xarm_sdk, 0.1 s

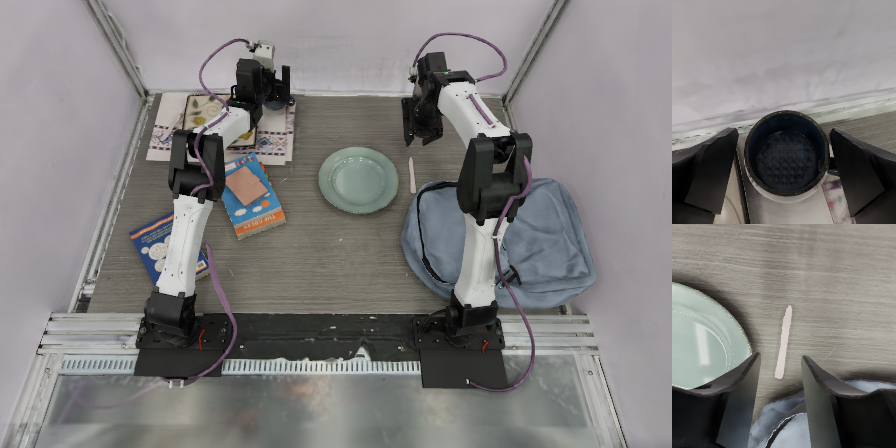R 479 -242 104, 42 3 -91, 8 -100 1, 41. L 716 160 78, 95 -18 -25, -19 -98 -1, 86. Camera -184 -14 863, 47 -2 -88, 0 -100 2
right.set_servo_cartesian([479.1, -241.7, 104.2, 179.6, -24.7, 5.0])
right.set_gripper_position(394)
left.set_servo_cartesian([716.4, 159.5, 77.7, -178.2, -75.3, -12.9])
left.set_gripper_position(835)

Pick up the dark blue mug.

right.set_gripper_position(405)
left.set_servo_cartesian([715.2, 160.9, 64.2, -178.3, -74.6, -12.8])
left.set_gripper_position(846)
